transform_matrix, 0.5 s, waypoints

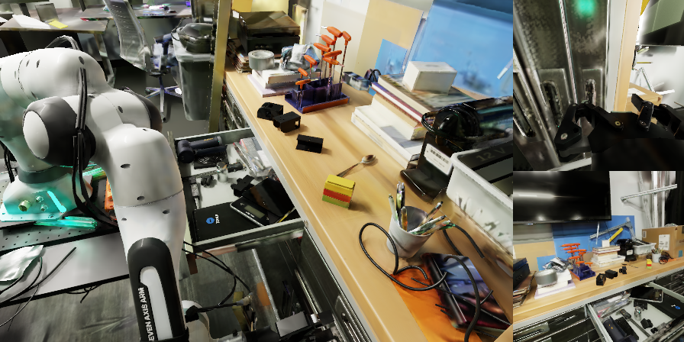R 575 -523 268, 98 0 19, -19 -2 98, 84. Camera 363 -742 859, 20 75 -63, 97 -25 0
matrix: -0.005 -0.186 0.982 0.575 1.000 -0.023 0.001 -0.523 0.022 0.982 0.186 0.268; gripper: 0.084

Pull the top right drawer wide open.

matrix: -0.039 -0.250 0.968 0.586 0.999 -0.018 0.035 -0.537 0.009 0.968 0.250 0.259
